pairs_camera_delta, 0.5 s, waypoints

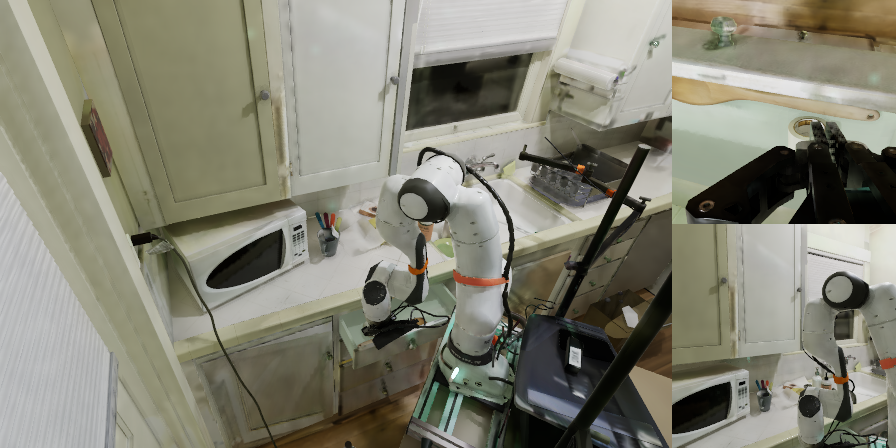R 158 386 1386, 13 55 82, -88 45 -16, 8. Camera 1095, 0 -80 -60

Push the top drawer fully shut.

position x=+20 y=+66 z=+2 rotation rx=+2.8 ry=+4.1 rz=-2.5 grip=-8
